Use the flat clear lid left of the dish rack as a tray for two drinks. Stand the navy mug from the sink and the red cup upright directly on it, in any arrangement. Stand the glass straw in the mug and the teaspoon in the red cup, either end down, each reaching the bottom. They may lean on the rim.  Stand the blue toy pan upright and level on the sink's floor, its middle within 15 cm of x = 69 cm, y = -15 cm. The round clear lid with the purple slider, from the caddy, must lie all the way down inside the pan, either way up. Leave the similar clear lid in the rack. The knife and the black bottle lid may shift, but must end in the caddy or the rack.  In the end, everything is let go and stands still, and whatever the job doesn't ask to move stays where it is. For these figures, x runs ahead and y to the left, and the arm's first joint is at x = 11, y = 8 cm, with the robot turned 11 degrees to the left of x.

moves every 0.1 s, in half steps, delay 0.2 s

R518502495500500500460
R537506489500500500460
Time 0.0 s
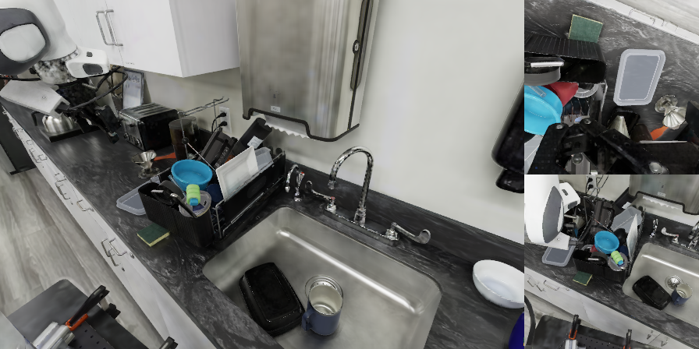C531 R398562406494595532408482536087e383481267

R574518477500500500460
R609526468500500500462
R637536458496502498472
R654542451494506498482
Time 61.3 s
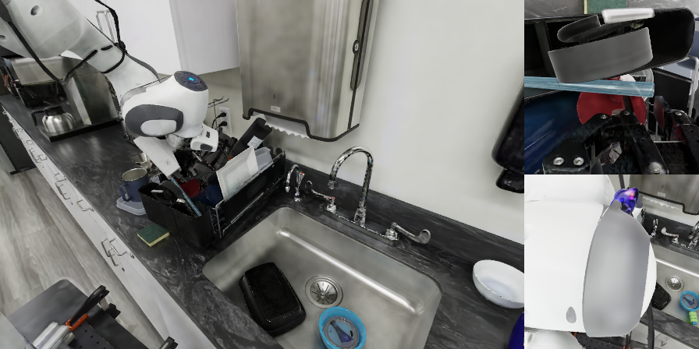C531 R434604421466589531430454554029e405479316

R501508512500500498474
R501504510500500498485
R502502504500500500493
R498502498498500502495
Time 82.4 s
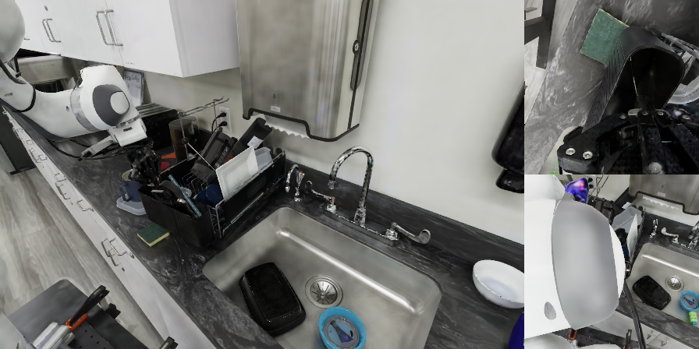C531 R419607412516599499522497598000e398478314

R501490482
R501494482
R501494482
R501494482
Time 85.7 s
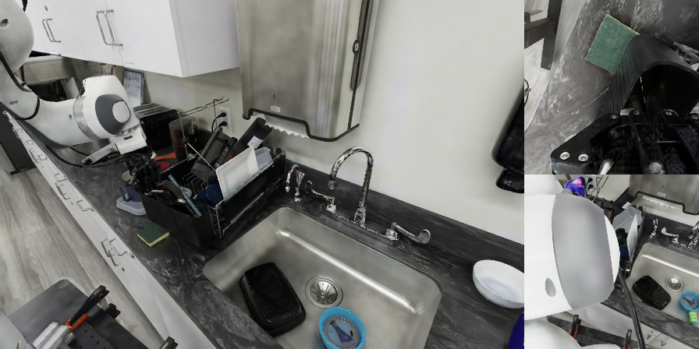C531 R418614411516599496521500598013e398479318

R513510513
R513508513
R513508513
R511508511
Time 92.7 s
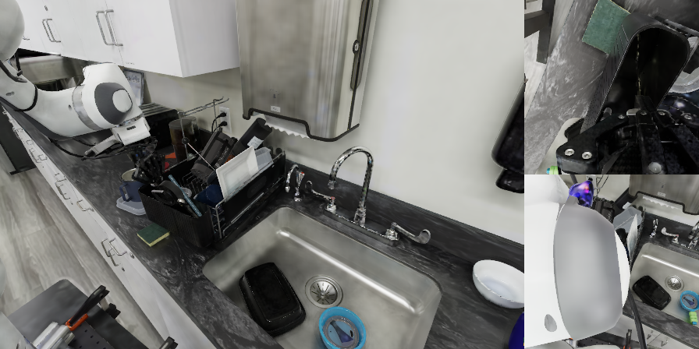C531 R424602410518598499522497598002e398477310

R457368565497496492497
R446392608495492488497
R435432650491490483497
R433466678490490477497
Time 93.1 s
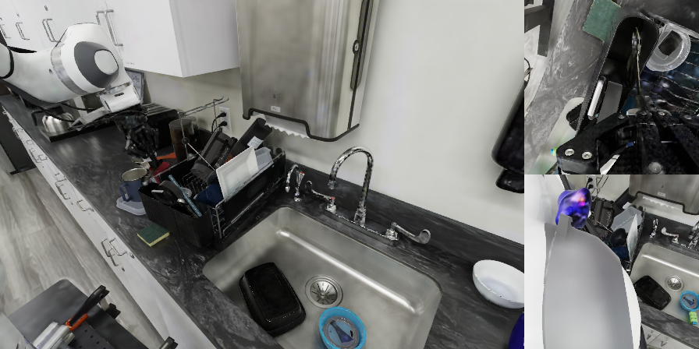C531 R423584413521598499521496598002e396476304

R432498696488494477497
R433516706488494477497
R433528708490496475497
R433532710490496475497
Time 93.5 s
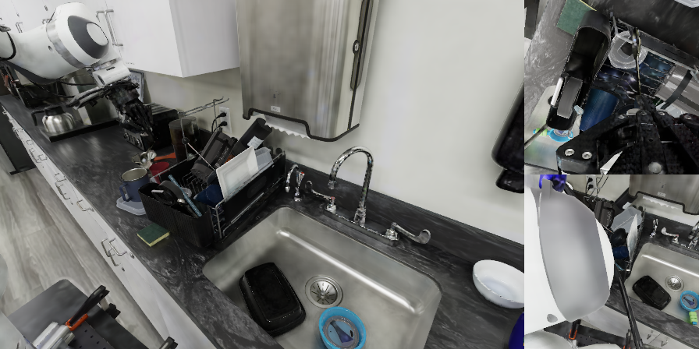C531 R417575433531595499514496599002e395479317

R432544696492496475497
R431554684492496475498
R437568650493498479498
R445578618495498484498
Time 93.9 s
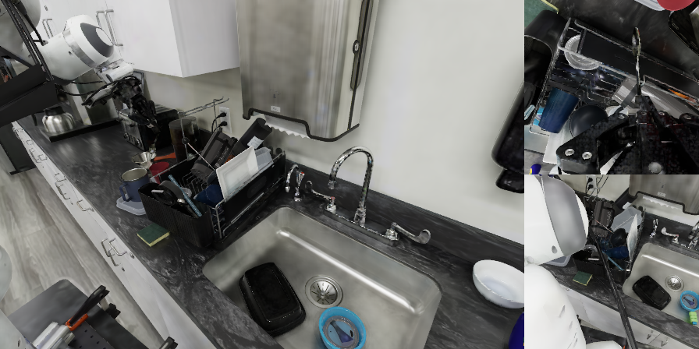C531 R412578458543590498508499600002e393491342

R456570581499500488498
R462556553499502490498
R466532534501502492498
R464516524
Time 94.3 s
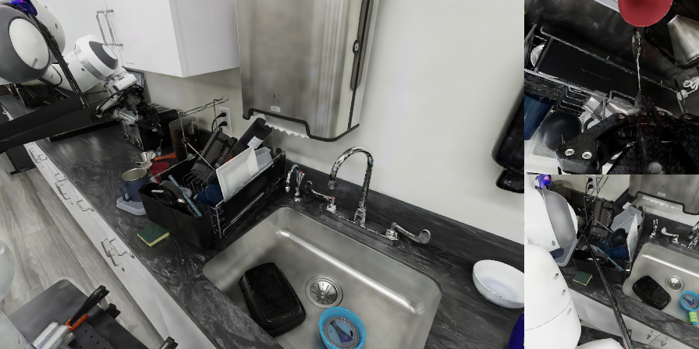C531 R408587472549587496506501600002e390505357

R463508517
R463506513
R463508511
R463510509
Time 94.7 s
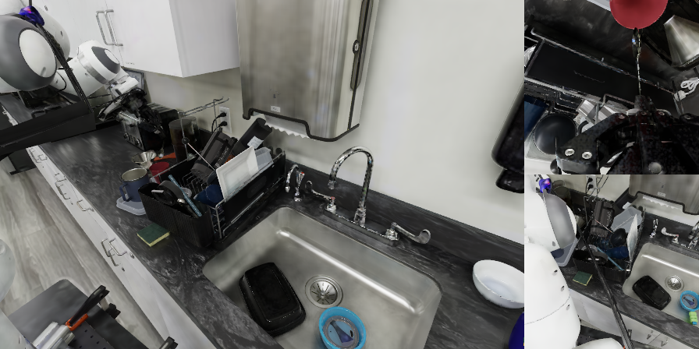C531 R409589474551586497506501600002e389508360

R467512510
R477508508
R491504507
R504498504
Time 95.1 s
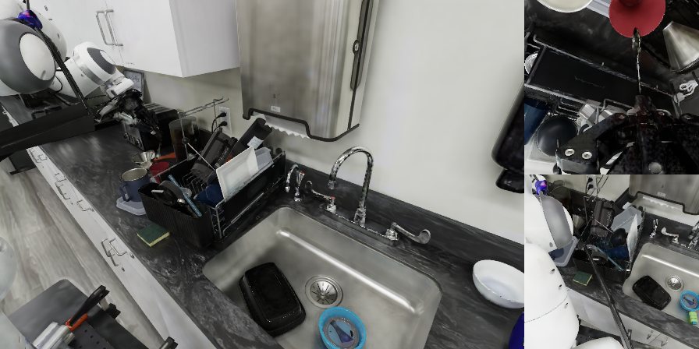C531 R404590475552585496506501600002e387509361

R508496503
R506496498
hold
hold
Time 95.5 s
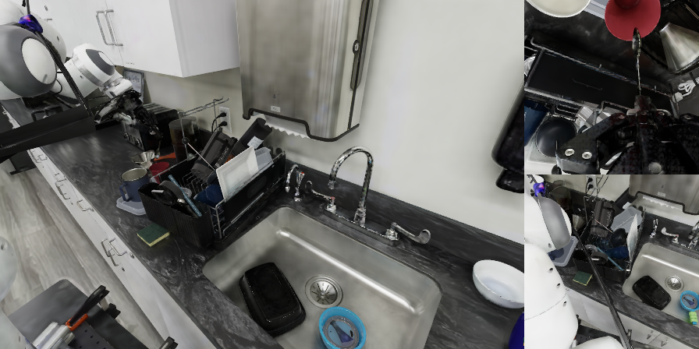C531 R404590476553585496507500600002e386511362

R498502496
R498502496
R498502496
R498502496
R498502496
R498500496
R498500496
hold
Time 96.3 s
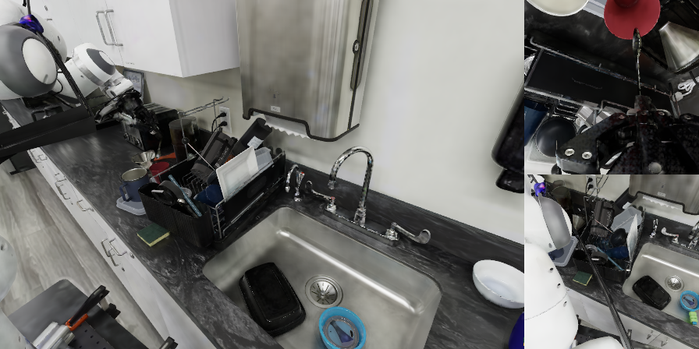C531 R404590476552585496507500600002e387511362

hold
hold
hold
hold
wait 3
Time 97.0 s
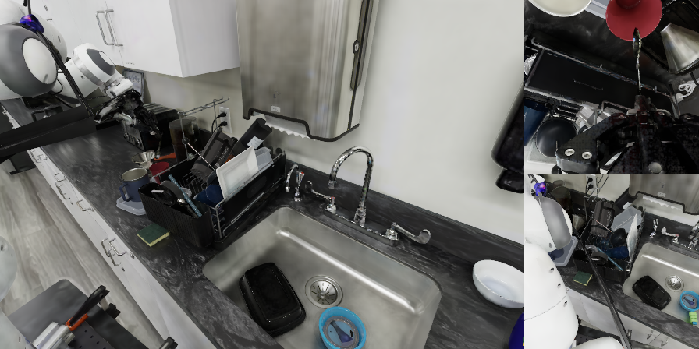C531 R404591475552585496507500600002e387511361

hold
hold
hold
R498518502500500498498
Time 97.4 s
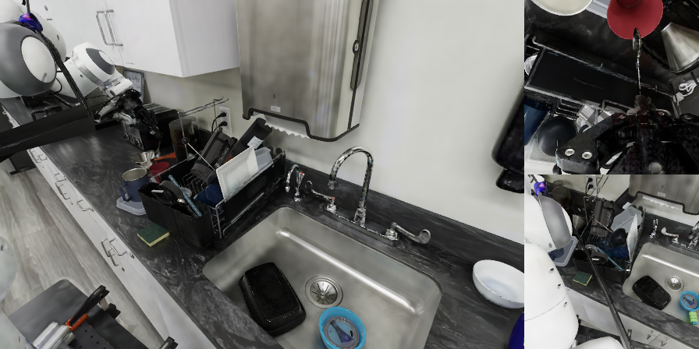C531 R404590475552585496507501600002e387511361

R496536504500500496498
R492564503501500492498
R487586509501500490498
R489578513503500490498
R489580517505502490498
R491572519507502492498
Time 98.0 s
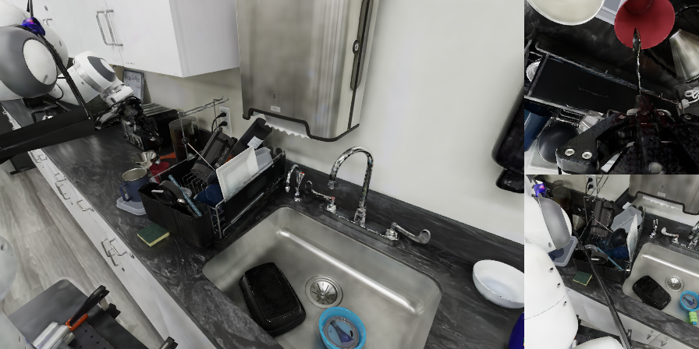C531 R403597473553585494506503600002e386512362

R495566520507502492498
R497548520506500494498
R499542520506500494498
R499536520508500495498
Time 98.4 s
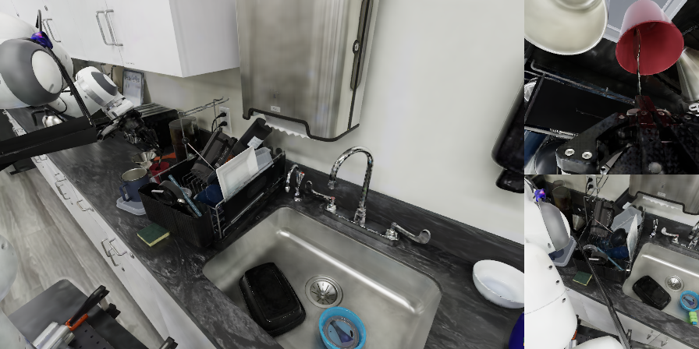C531 R401608473554584493507504600002e385516364

R499534518508502495498
R501532516507502492498
R501530516507502492498
R501526518507500492498
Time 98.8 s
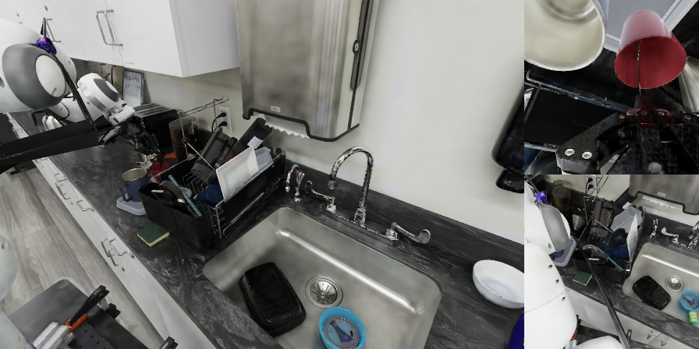C531 R401613473554584494506504600002e385518366

R499526520506500494498
R501526520506500494498
R501524518506502494498
R501520518506502494498
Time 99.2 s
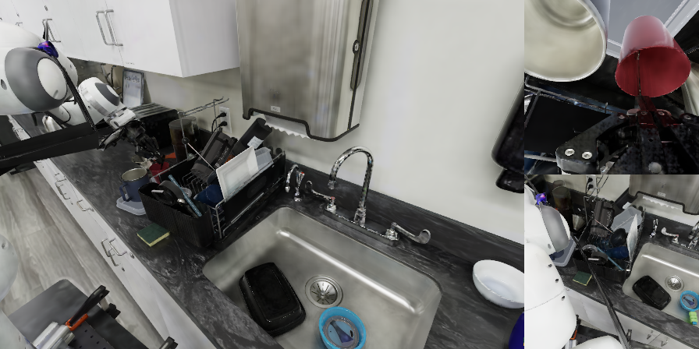C531 R400616473554584493506504600002e385519366

R501514520508502495498
R501510520508500495524
R501508520506500494524
R503508518507500492521
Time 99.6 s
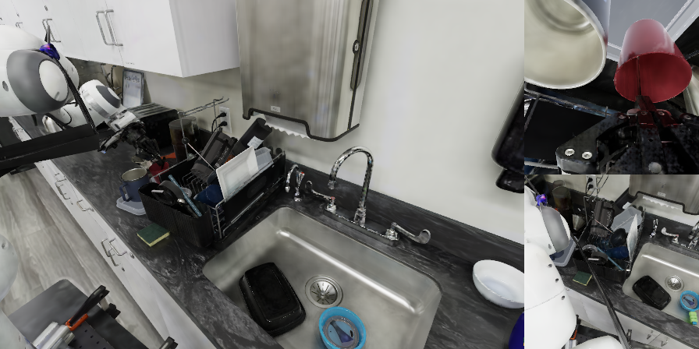C531 R400617473554584493507504600003e384520367

R503508516507500492511
R501508516506500494500
R499506512
R499502510
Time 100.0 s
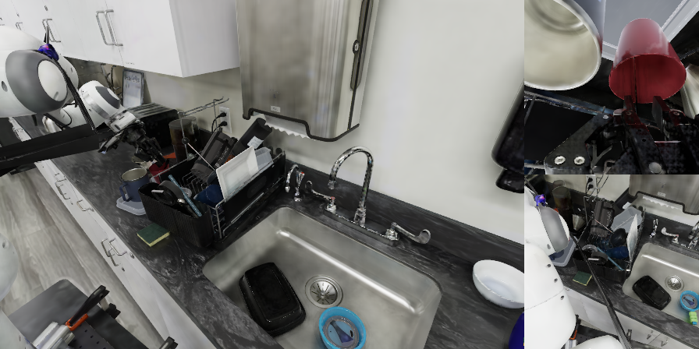C531 R400618474556583495507501600026e384520367

R501498508
R502498506
R502498504
hold
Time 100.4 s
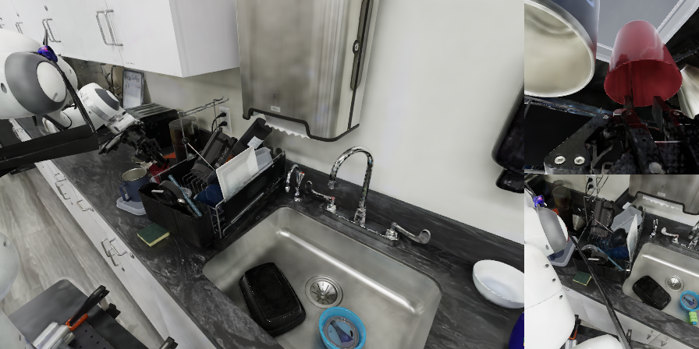C531 R400619475556583496507500600026e383521367

hold
hold
hold
hold
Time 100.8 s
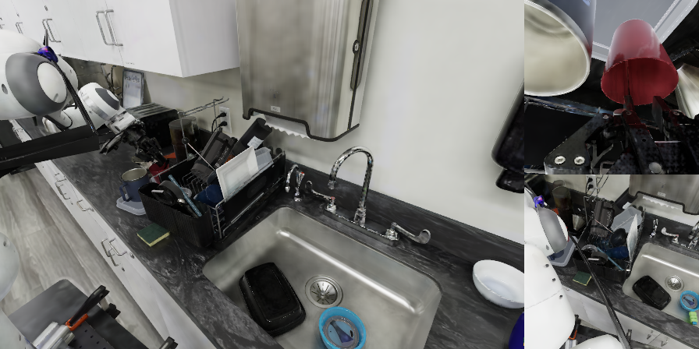C531 R400618476556583497507500600026e383521367

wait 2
R492484497
R484470499
R468436500
R452408495
R469390464486492501500
R493384433478486504500
R521402407467476508500
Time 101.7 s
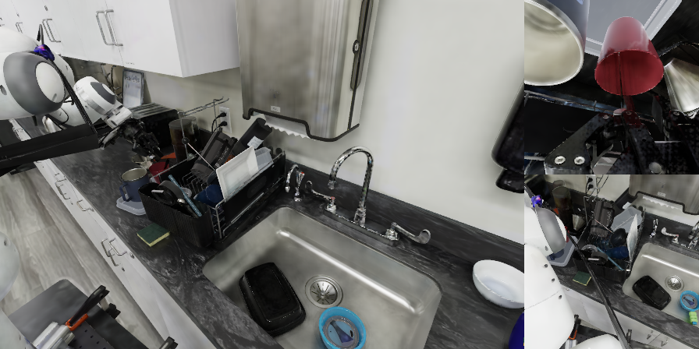C531 R397611478557582498506498600026e382520366

R538422388459470509500
R550442365451464513500
R553452351447458514500
R558454334445456514500
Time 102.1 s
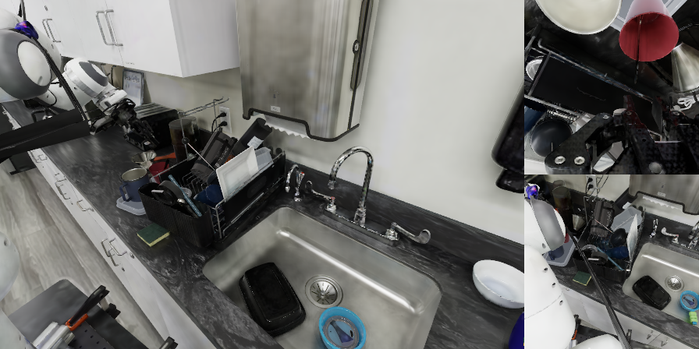C531 R400597471557582494494511599026e383511361

R561454322445454514500
R564452312445454514500
R564454306445454514500
R560458312445454514500
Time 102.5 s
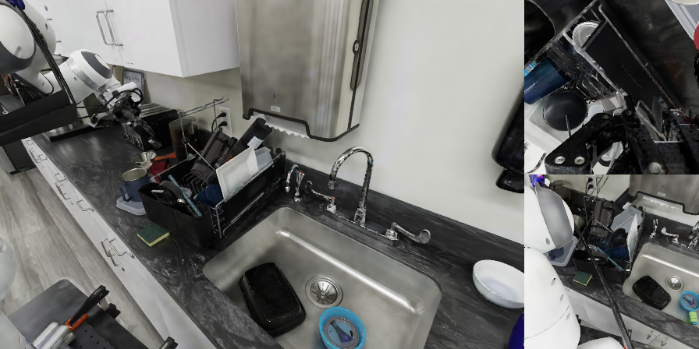C531 R410591455555582485473535590026e389499351

R555464319445452514500
R548472335447454512500
R543476349451456513500
R538484364463466509500
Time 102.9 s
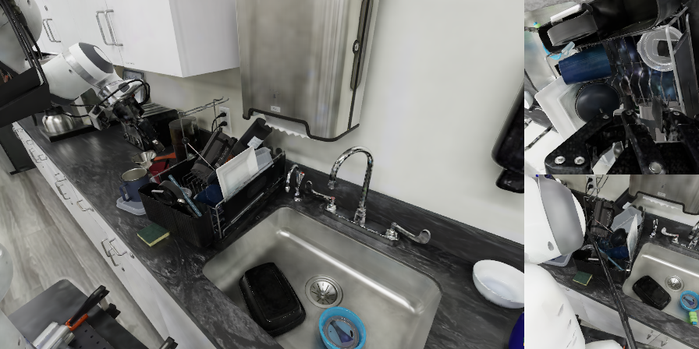C531 R421585434556580476452554569026e393489339

R537490376473476506500
R529498400482484505500
R522506423488486503500
R512506449492490501500
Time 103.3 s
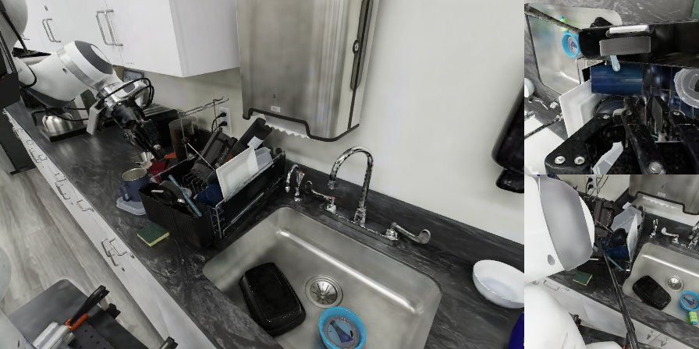C531 R427584419556577470440563550026e394483329

R506504466498492500500
R504502476500494500500
R501500482502494500500
R501498484502494502500
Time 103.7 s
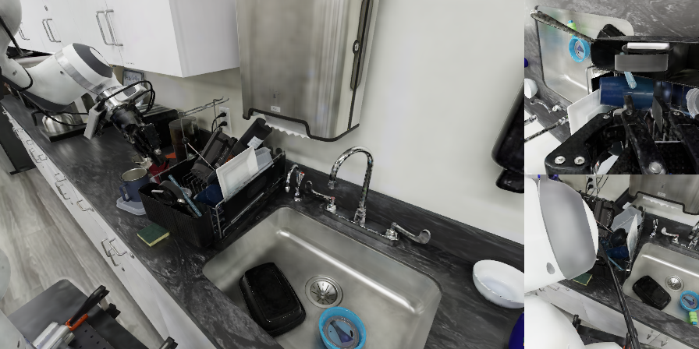C531 R429585413557576468438565545026e395482326

R501498484
R501496484
R501496488
R501498492
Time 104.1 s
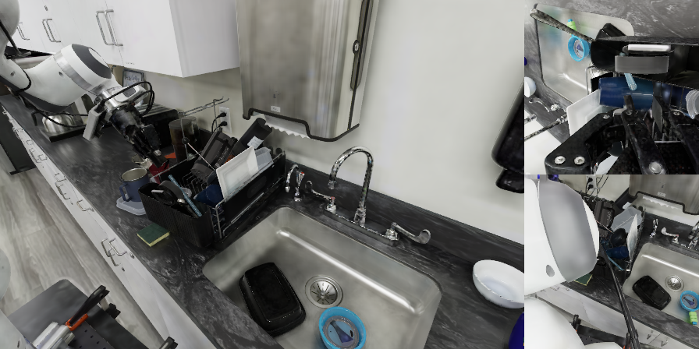C531 R429585412557576469437564544026e395481324

hold
hold
R502504504
R502502504
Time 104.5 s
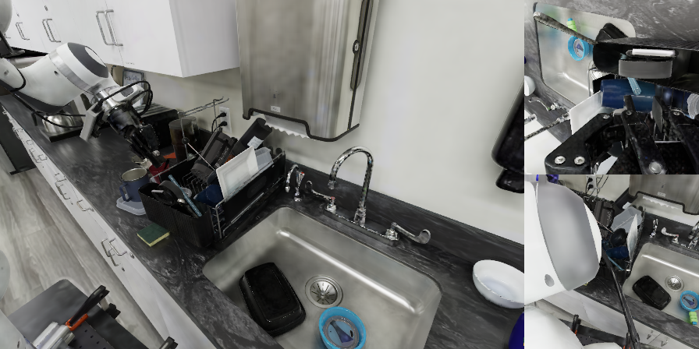C531 R429584410557577470437564544026e395480322

R500502504
R500502504
R500502506
R500502504
R500502504
R500502504
R500502506
R500500506
R500500506
R500498504
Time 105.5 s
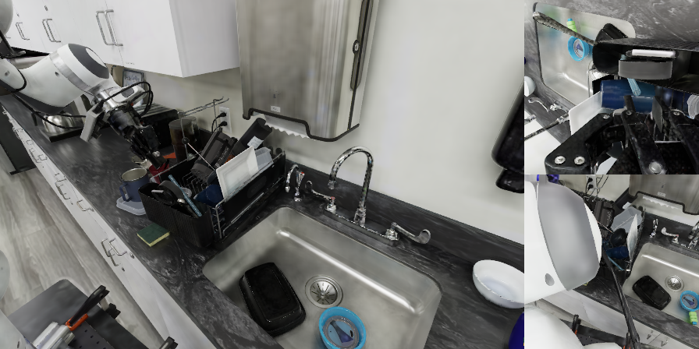C531 R429585410557577470436564543026e395480322

hold
hold
hold
hold
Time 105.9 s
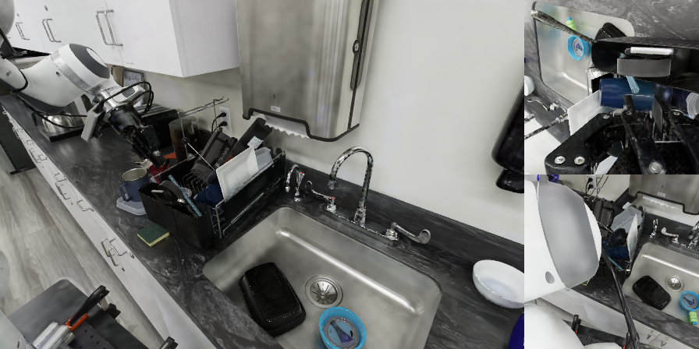C531 R429585411557577470436564544026e395480322

hold
R507508492
R515518487
R524530480
R530538476
R530540476
R526538478
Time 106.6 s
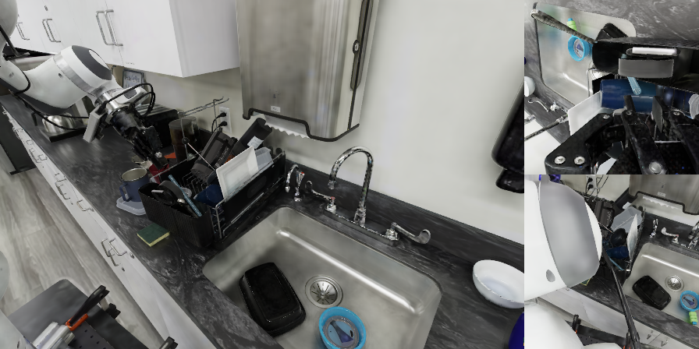C531 R430586410557576469437564543026e395481323

R521532481
R517526483
R515524485
R513522487
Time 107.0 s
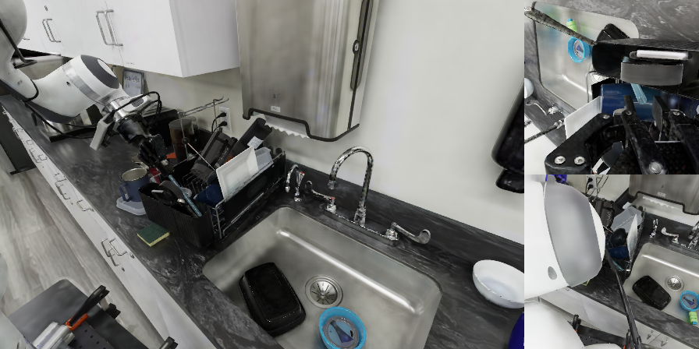C531 R434591408557576469437565542026e396481324

R513522487
R513522487
R511518487
R507514488
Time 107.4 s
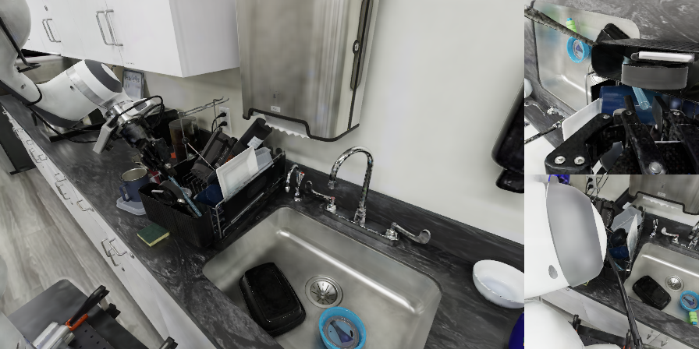C531 R436593407557576469436564542026e396481324

R505510490
R503508492
R503508492
R503506492504502498474
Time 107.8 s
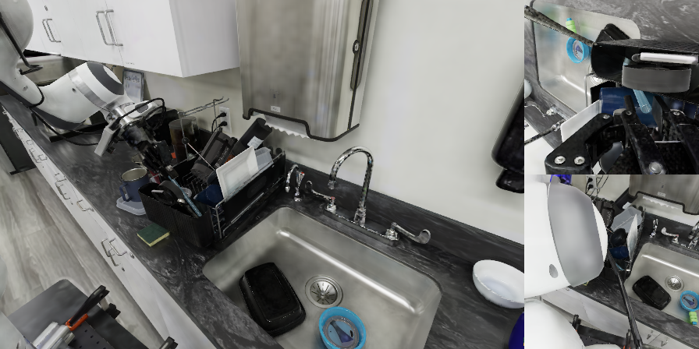C531 R437594407557576469436564542026e397481324

R500502494502500498474
R498498496502500498478
R498494498500500500488
R498494498500500500490
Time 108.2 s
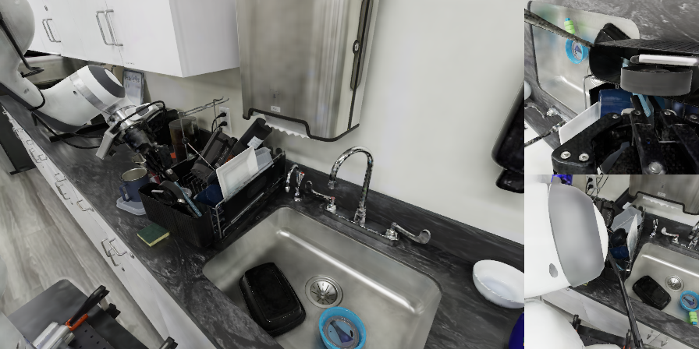C531 R437596406557576470437564544011e397481324

R498494498500500500490
R498496498500500500490
hold
hold
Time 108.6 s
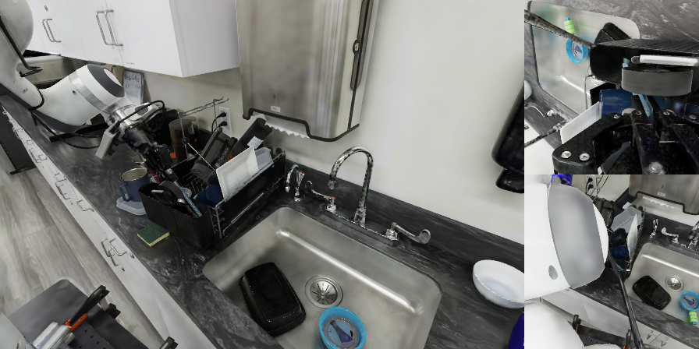C531 R437595406557576470437564544010e397481323

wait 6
R490488503
R482476505
R471460510
R463448511
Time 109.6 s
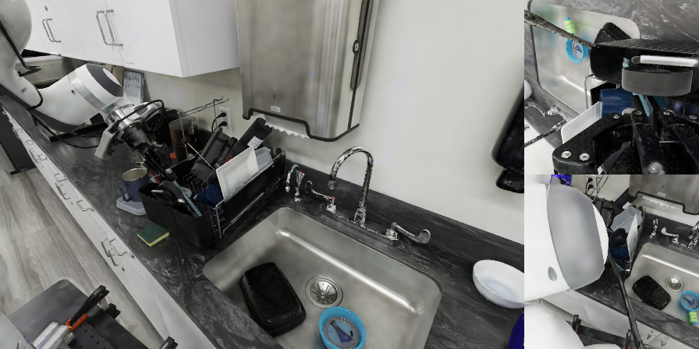C531 R437595406557577470437564544010e396481323

R451428519
R442414524
R432398529
R425386535
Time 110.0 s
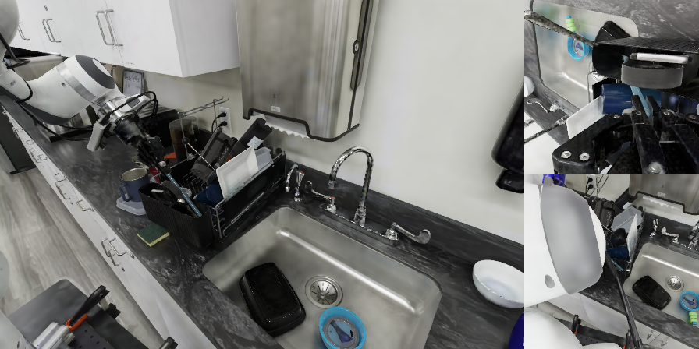C531 R432588408558576472437564544010e395480321

R421382536494500504490
R421380538494500504490
R433382535503502516490
R448386530510504529490
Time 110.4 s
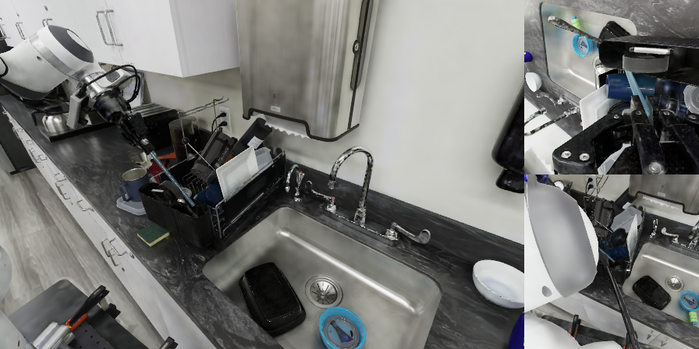C531 R422572412559576472438564545010e393479318

R464396531521506544490
R476402532526506554490
R474420550532506558490
R471438570538504561490
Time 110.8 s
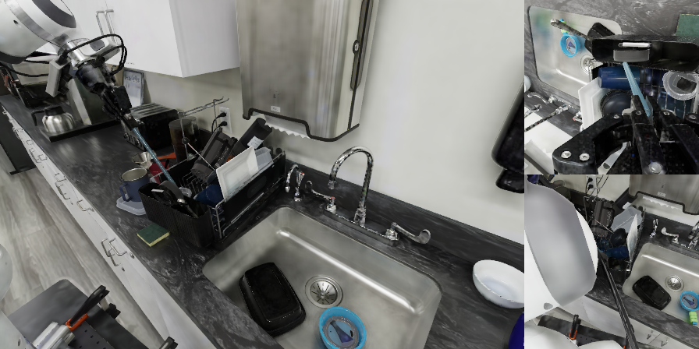C531 R414557417548585478431552551010e393478315

R459470591540504561490
R452496605538504561490
R455528601538504559490
R461552591538504559490
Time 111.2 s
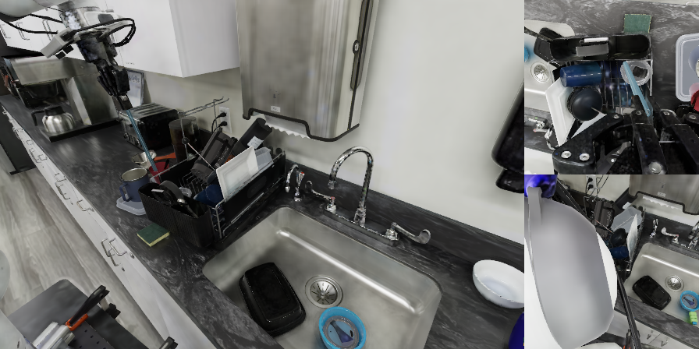C531 R409548425519598494422519560010e395477308

R473574570538504557490
R482586549538506557490
R492588529536506553490
R495586516535506549490
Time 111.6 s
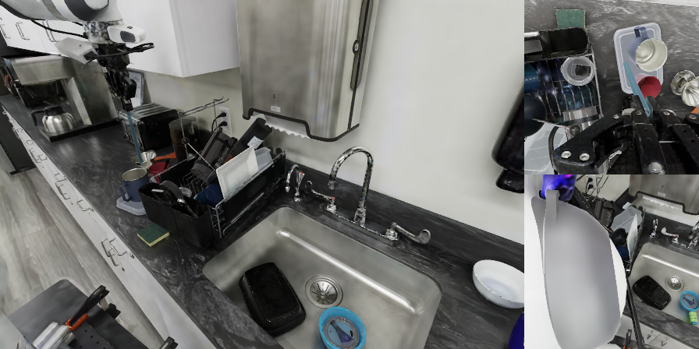C531 R403554438489598514424482562010e397477309

R498566506528504536490
R498546500520504524490
R498520500513502513490
R496504502510500507490
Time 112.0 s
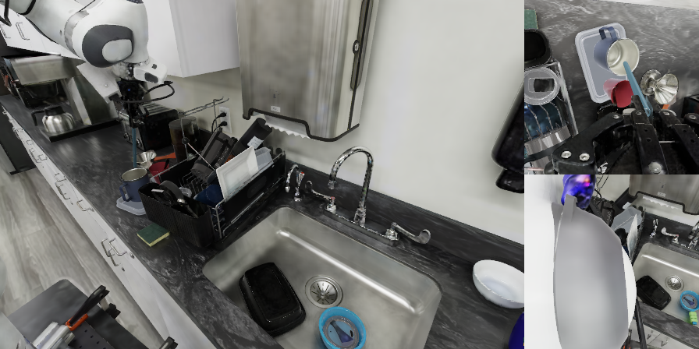C531 R402567441466590529433456560010e398477309

R498494504506500502490
R500492504
R500494504
R500498504
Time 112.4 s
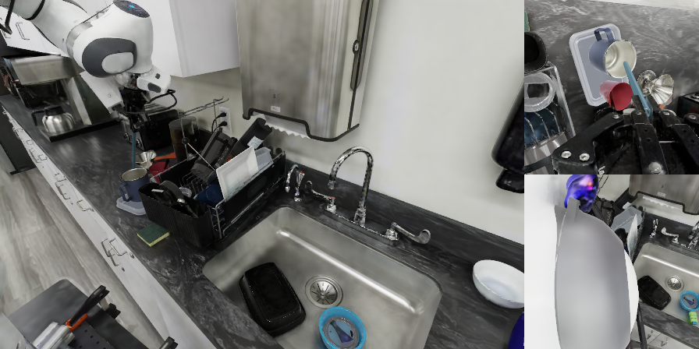C531 R401569440463587532435452559010e398477308

R500500504
hold
hold
hold
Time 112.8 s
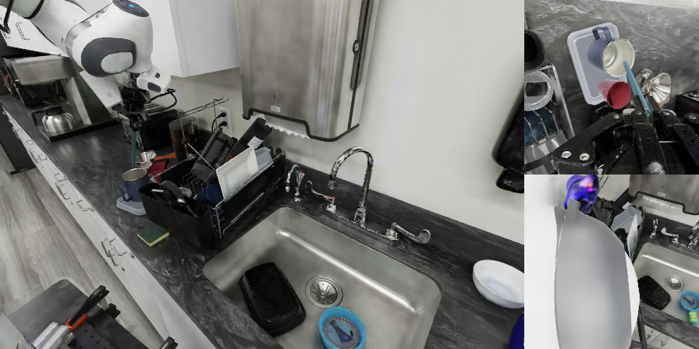C531 R402568441463587533436451558010e398477307

hold
R496516500
R492534497
R486562499
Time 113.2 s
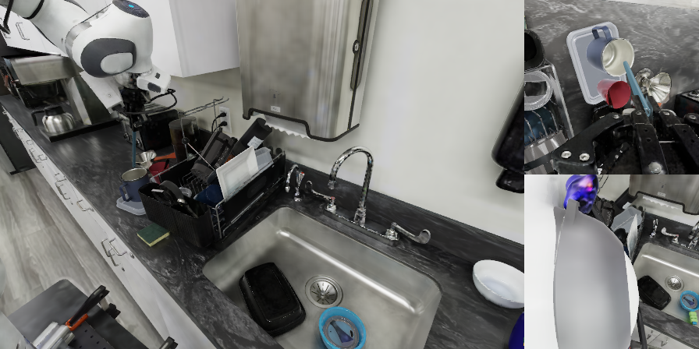C531 R401569441463587533436450558010e398477308

R482584501
R484574505
R481576513
R481570519
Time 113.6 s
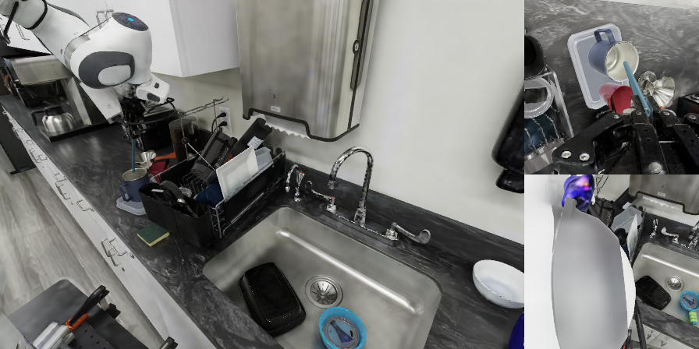C531 R399577440463587534436450558010e398477310

R478564521
R485548519
R485542519
R487536517
